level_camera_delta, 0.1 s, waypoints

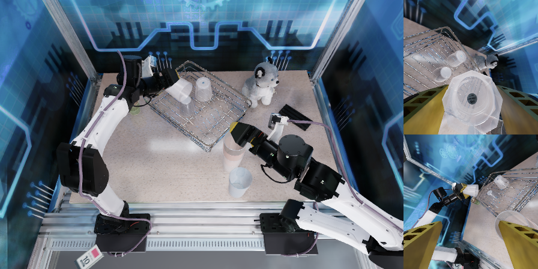R 110 612 374, -61 20 77, 55 80 23, 93. L -121 674 622, 62 49 61, 68 -73 -11, 72. Camera 961, -1 86 51, 100 1 0

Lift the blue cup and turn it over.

R520550470506499464501 L480520520507511529482
